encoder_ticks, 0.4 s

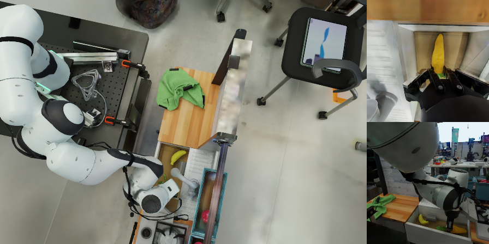R joints -52 87 25 -64 -33 144 -117, 582 -355 -64, 6 10 -99, -99 -10 -7, 27. Camera 643 -250 1227, -5 19 -98, 96 26 0
1456,3038,2337,1317,1673,3685,713,27

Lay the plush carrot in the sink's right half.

1471,3049,2332,1343,1698,3674,695,48
